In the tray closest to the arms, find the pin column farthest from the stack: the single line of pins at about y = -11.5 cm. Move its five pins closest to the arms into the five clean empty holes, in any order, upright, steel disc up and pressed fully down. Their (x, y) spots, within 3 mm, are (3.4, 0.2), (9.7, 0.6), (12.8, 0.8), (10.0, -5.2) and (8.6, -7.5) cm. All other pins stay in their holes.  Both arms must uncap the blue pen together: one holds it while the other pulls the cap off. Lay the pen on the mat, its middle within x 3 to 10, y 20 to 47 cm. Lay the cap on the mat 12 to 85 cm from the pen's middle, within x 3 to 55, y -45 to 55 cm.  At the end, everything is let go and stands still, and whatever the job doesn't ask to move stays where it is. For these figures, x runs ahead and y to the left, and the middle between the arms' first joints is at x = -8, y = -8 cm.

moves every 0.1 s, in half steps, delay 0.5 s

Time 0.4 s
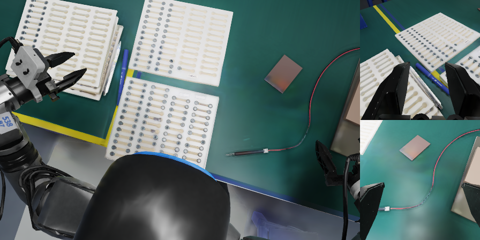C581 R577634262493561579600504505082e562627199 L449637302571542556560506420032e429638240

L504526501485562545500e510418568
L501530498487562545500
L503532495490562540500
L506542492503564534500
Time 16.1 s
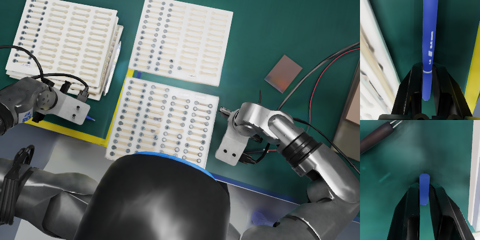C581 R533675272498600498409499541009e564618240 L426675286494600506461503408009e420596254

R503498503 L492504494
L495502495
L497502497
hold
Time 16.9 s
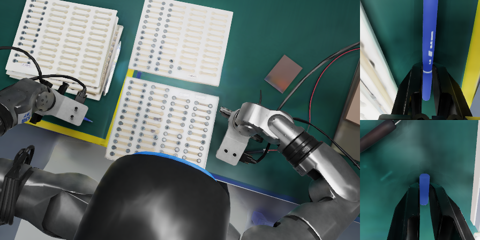C581 R534675272499600499409500541009e564617240 L424676285492600504462501408009e420596254

R500500500500500500506 L500500500500500500516
L502500499500500500513
L503500505
L505500503
L503500503
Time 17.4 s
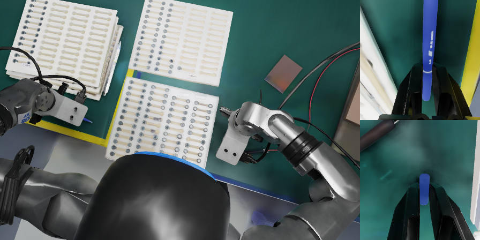C581 R534675272499600499409500541010e564617240 L423676285492600504462501408010e420596254

L505500503
R500492500 L505492503
R500486500 L503486503
R496458499 L503466503
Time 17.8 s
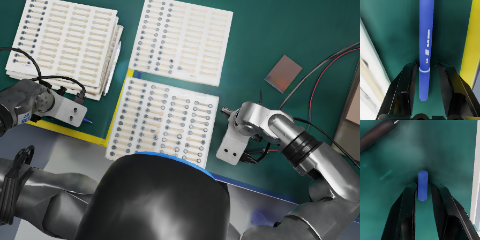C581 R534675272499600499409500541015e564617240 L423676284491600503462499407023e420596254

R493436496501498502500 L502448506
R471440483502492501500 L506436507
R451458470502486501500e501474512 L510438508
R425482458506480498500e488490524 L511438510
R417502445505478497500 L511438511
R409516437505476497500 L511438511
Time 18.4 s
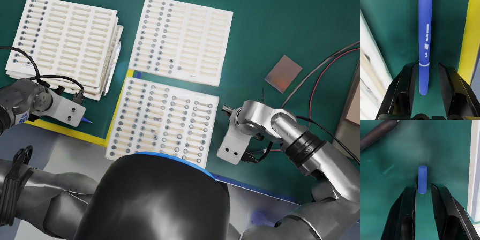C581 R534671273499600499409500541015e565615241 L422673285489599504462499408024e420593253

R413514444509476496500 L512438513
R447520462507486496500e461518533 L510438516
R479530483503494497500e481498522 L509436518
R503530495 L506456513
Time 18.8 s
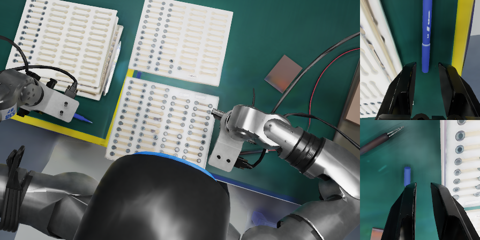C581 R525663268499600502406498534015e564611243 L422662286489599504462499408024e422586250

R500526494 L504476509
R499514496 L503490505e494506491
R499508496e496494507 L502490506e494506493
R497504497e496494507 L501496502
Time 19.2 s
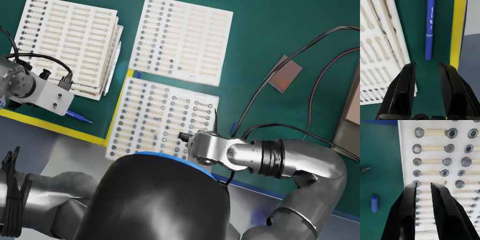C581 R511666260499600505402498522015e557617248 L423653287490599503462499408024e423582248

R499504496 L497500495
R497504490 L501494504
R498504492 L502494506
R498504494 L501496504
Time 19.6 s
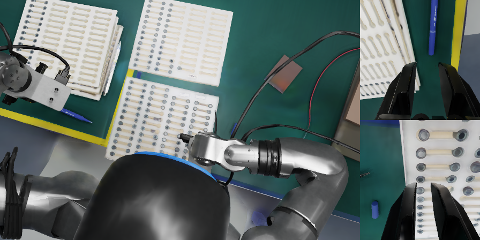C581 R512669260500600505403499522015e557616250 L424649289491600504461501408024e423581247

R499502496
hold
hold
hold
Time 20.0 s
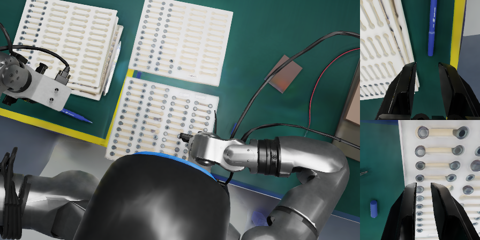C581 R512669260500600506403499522015e557615250 L424649288491600503462500408024e423582247

hold
R501504502
R502508501
R505512503
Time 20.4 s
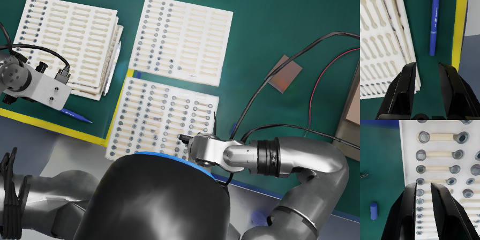C581 R512669260500600505402499522015e557615250 L424648289491600504462500408024e423582247

R505514505e498488507
R506514507e496486509
R507514504
R506512500
R506510500
R506508498
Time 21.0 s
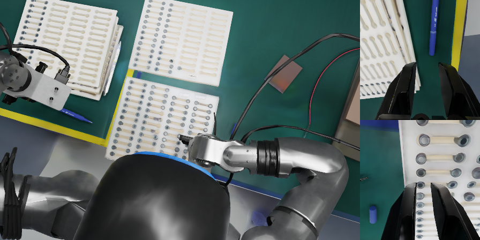C581 R512671259500600505402499521015e557615250 L424648288491600504462500408024e423582247

R504508501
R504508501
R504508501
R506508498
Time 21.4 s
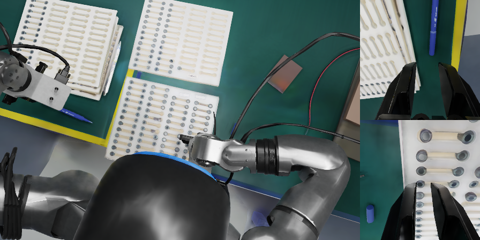C581 R512671260500600506402498520015e556614251 L424648288491600504462500408024e423582247

R506508498
R504498499
R504488499
R505490497
R504492499
R501496502
R501498504
R501498504
R501498504
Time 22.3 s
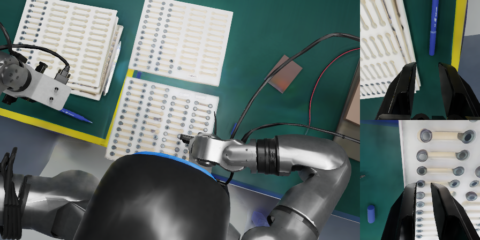C581 R512671260500600506402498521015e557613251 L424648288491600504462500408024e423582247

R501498504
hold
hold
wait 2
R502504499
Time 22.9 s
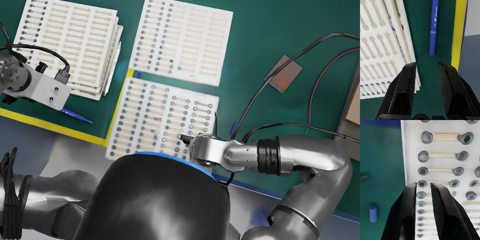C581 R512671260500600505402499521015e557613251 L424648288491600504462500408024e423582247

R502508501
R502512501
R502516499
R501512498
R500508500e497496505
R500504500e497494505
R499506498
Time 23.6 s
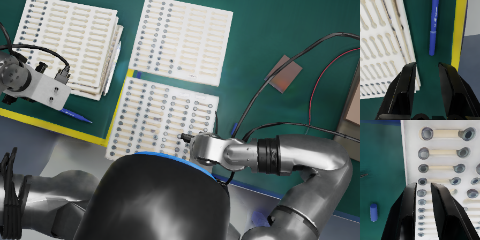C581 R513671260500600506402499522015e557613251 L424648288491600504462500408024e423582247

R501506496
R500506494
R500504494
R501504496
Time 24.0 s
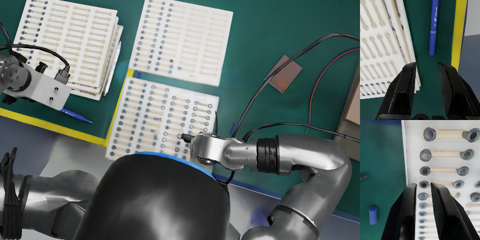C581 R513672261500600506402499521015e557613251 L424648288491600504462500408024e423582247

R500496494
R500486494
R500486494
R499492496
hold
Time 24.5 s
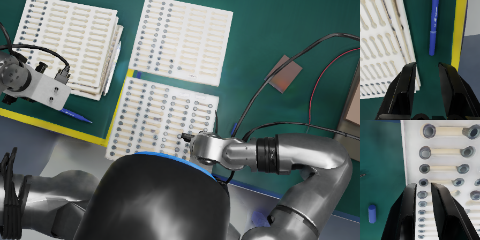C581 R513672261500600506402499522015e557612252 L424648288491600504462500408024e423582247

hold
hold
R500504500
R500510500
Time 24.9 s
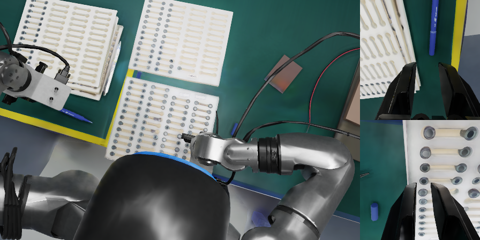C581 R513670260500600506402499521015e557612252 L424648288491600504462500408024e423582247

R500514500
R499516498
R500512500
R500506500
R500504500
R501504502
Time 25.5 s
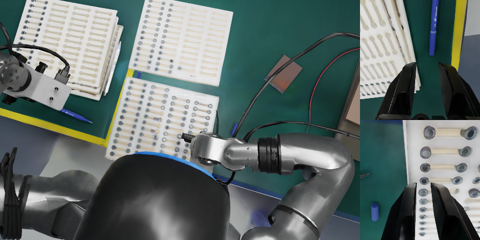C581 R513671260500600505403499522015e557612252 L424648288491600504462500408024e423582247

R500504500
R500504500
R500504500
R500504500
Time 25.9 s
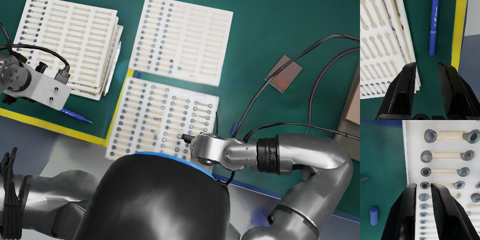C581 R513672260500600505402499522015e557612252 L424648288491600504462500408024e423582247

R500504500502500499485
R500504500502500499485
R500504500502500499493
R500504500500498500493
R500504500500500500493
R500504500
R500504500
R502504499
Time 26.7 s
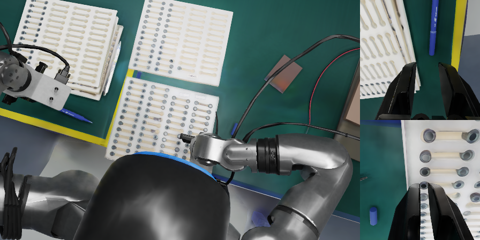C581 R513672260500600505402499522008e557613252 L424648288491600504462500408024e423582247

R500504500
R500504500
R500504500
R502504499
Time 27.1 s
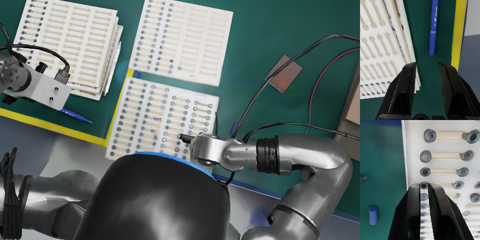C581 R513672260500600506402499522008e557612252 L424648288491600504462500408024e423582247

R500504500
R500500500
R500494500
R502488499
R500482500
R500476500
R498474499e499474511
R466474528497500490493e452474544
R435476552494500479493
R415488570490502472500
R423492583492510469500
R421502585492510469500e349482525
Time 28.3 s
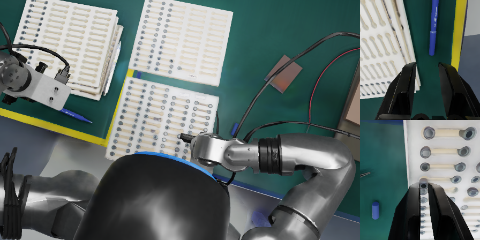C581 R513669260500600506402499522008e555611253 L424648288491600504462500408024e423582247

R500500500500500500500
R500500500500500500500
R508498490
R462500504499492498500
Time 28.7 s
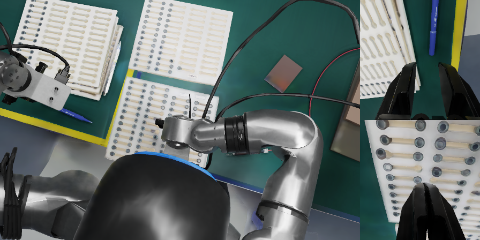C581 R501666269512599505402511518000e542607261 L424648288491600504462500408024e423582247

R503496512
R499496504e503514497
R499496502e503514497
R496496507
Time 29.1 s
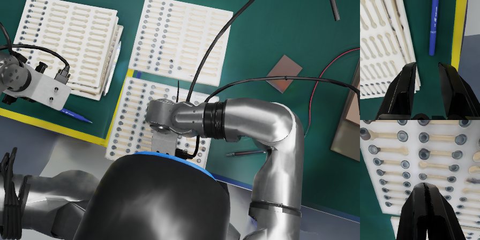C581 R497666273518598503403517518000e534605264 L424648288491600504462500408024e423582247

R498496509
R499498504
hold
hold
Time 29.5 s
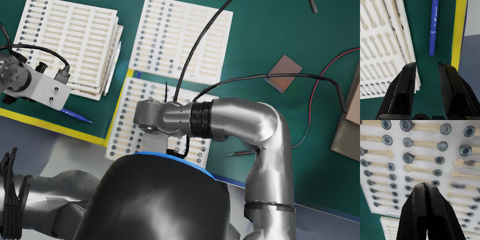C581 R495666273519598502403518517000e529606264 L424648288491600504462500408024e423582247

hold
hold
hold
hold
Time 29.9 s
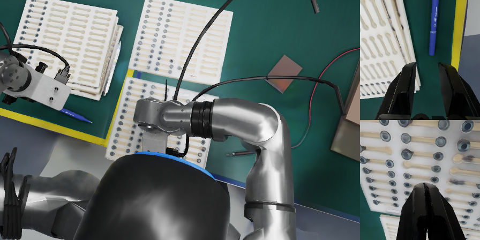C581 R494666274518598503403518518000e530607264 L424648288491600504462500408024e423582247

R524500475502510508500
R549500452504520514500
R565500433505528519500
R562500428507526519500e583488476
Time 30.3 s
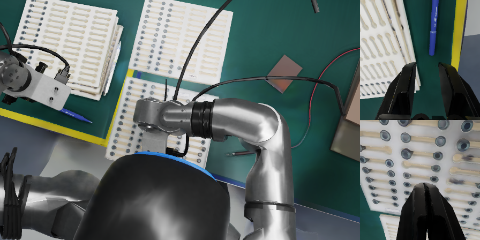C581 R494666274518598503403518518000e531607264 L424648288491600504462500408024e423582247

R562498428508526521500e581486468
R565498425505524519500
R542508448502514514500
R516514473502504508500
R499516490
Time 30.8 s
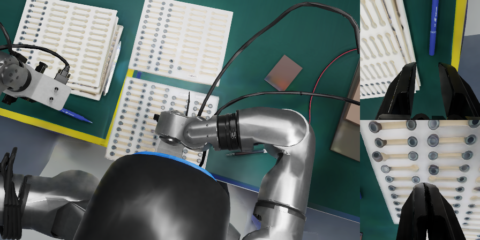C581 R503666267511599503405510531000e542608261 L424648288491600504462500408024e423582247

R500514494
R501508496
R503506495
R503504495
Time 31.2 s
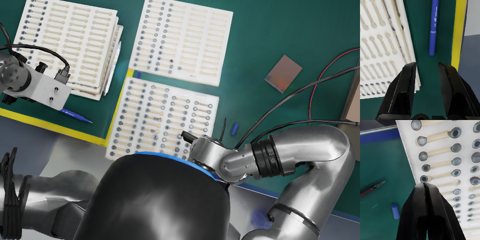C581 R513666257503600505410500544000e554606255 L424648288491600504462500408024e423582247

R502504493
R502504493
R502502493
R501502496
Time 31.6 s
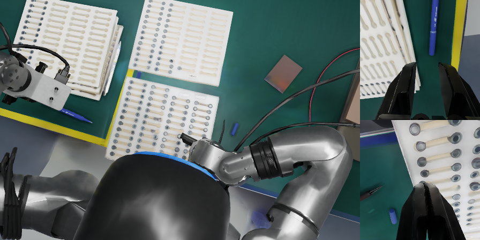C581 R513668257502600506410499544000e554608255 L424648288491600504462500408024e423582247

hold
hold
hold
R498504501
R496508501
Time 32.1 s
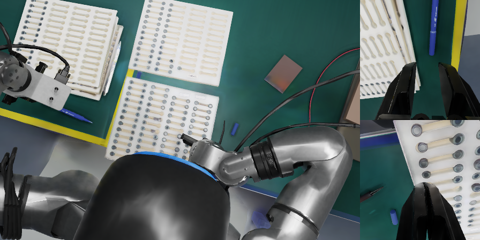C581 R513668257502600506410499544000e554608255 L424648288491600504462500408024e423582247

R499510502
R502508506
R504504507
R504502509
R504500509
R504500509
R503498510
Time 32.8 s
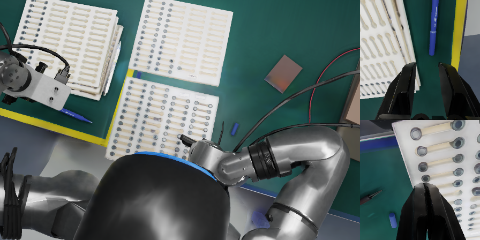C581 R513669256502600505410499543000e553609255 L424648288491600504462500408024e423582247

R504498509
R502496508
R502498506
hold
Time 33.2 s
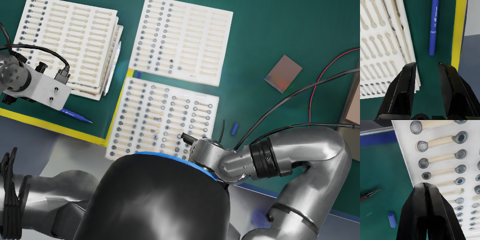C581 R513670258502600506410499543000e554608255 L424648288491600504462500408024e423582247

hold
hold
hold
hold
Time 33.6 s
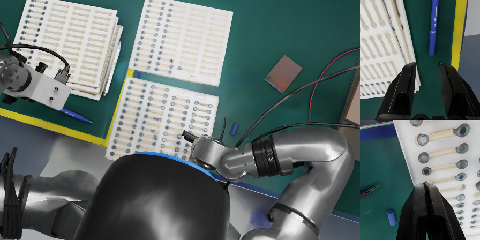C581 R514670259502600506410499543000e555608255 L424648288491600504462500408024e423582247

hold
hold
R501494504500500500516
R504490507500500500516
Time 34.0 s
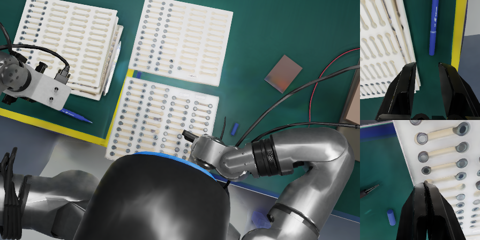C581 R514670259502600506410499543000e555608255 L424648288491600504462500408024e423582247

R503492505499500498512
R502496501
hold
hold
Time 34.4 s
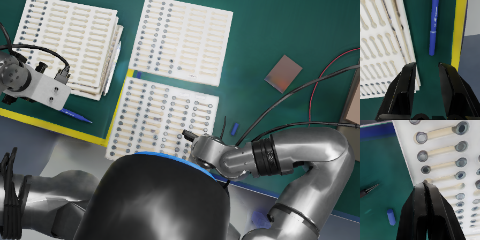C581 R514670259502600506410499543002e555607255 L424648288491600504462500408024e423582247

hold
R500504500
R501508502
R501510502
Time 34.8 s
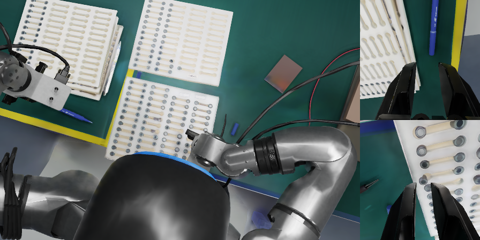C581 R514668260502600506410499543015e555606255 L424648288491600504462500408024e423582247

R502514499
R501514498
R502514499
R501510502
R501506502
hold
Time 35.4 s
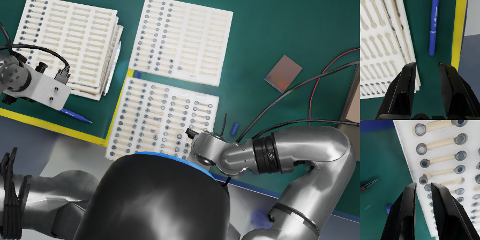C581 R514669260502600506410500544015e555607255 L424648288491600504462500408024e423582247

hold
hold
R500504500
R498504501
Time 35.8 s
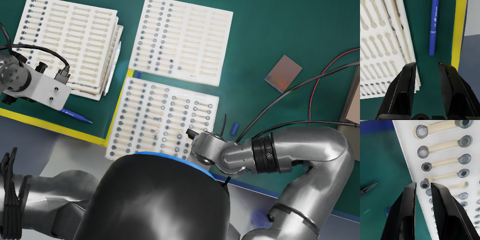C581 R514671260503600505410500544015e554608255 L424648288491600504462500408024e423582247

hold
hold
hold
hold
R499502498501500502484
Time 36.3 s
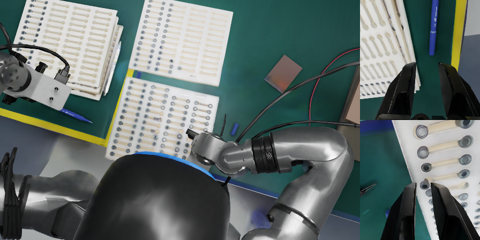C581 R514671260503600505410500544015e554608255 L424648288491600504462500408024e423582247

R499502498501500502484
R499500498500500500492
R499500498498500501492
R499500498498500501492
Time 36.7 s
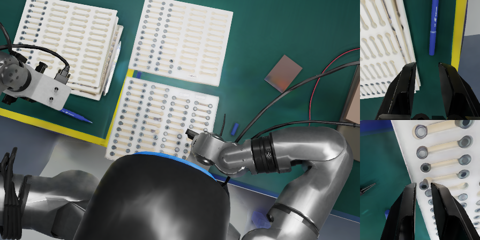C581 R514671260503600506410500543015e554608255 L424648288491600504462500408024e423582247

hold
hold
hold
hold
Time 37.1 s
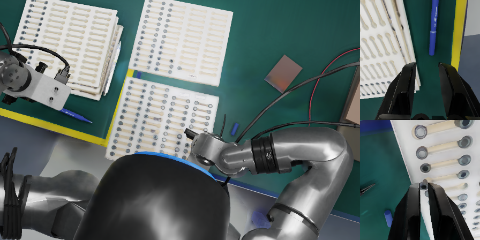C581 R514671260502600506410499543008e554608255 L424648288491600504462500408024e423582247

R500498500
R500496500
R500490500
R500486500
R500480500
R501478502
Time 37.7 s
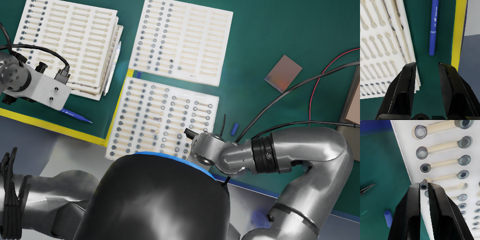C581 R514671260502600506410499543008e554608255 L424648288491600504462500408024e423582247

R468476529497490488492
R434476557494482479492
R408482576491478473492
R414488583490482472492
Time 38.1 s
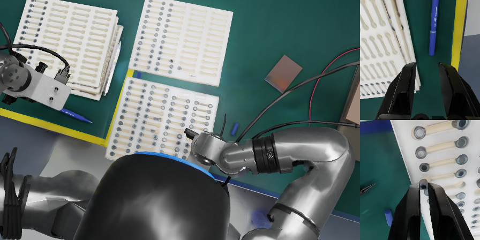C581 R514670260501600505410499543008e554607255 L424648288491600504462500408024e423582247

R415500585490482472492
R415506587490482472492
R448514563495492481492e382506484
R484516541499502490492e434502484
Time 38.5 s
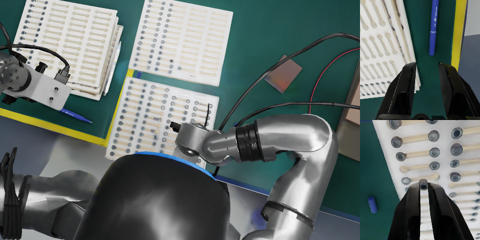C581 R506667265508600504406506535008e544606260 L424648288491600504462500408024e423582247

R510514522501506496492
R504512509
R504504507
R503500505
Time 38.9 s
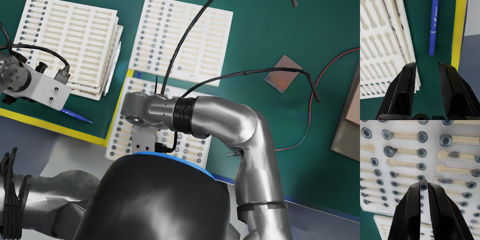C581 R489668277524597500405523519008e521606264 L424648288491600504462500408024e423582247

R503498503
R503498503
R503498503
R503498503
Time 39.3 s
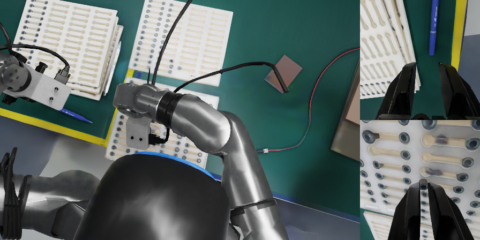C581 R488670281526597499405525520008e513607262 L424648288491600504462500408024e423582247

R501498504
hold
hold
hold
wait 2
